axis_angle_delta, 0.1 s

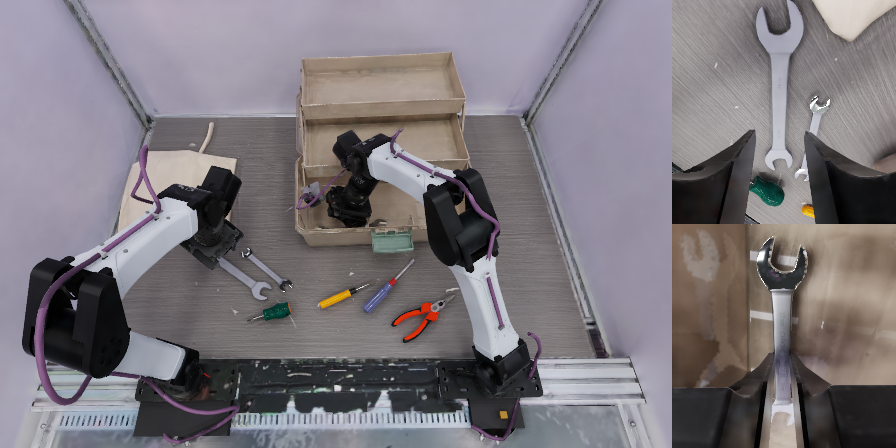R 358 -33 29, -18 39 -90, 98 12 -14, 15. L 258 257 85, 21 30 -93, 81 -58 0, 47. Camera -112 -5 864, 49 1 -87, -1 -100 -1

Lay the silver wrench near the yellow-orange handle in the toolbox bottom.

right position: 0.0 0.0 0.2; rotation: 0.62 -0.78 0.00 0.4; gripper: 2.6
left position: 0.6 -0.4 -3.5; rotation: -0.24 -0.92 -0.32 2.7; gripper: 4.6
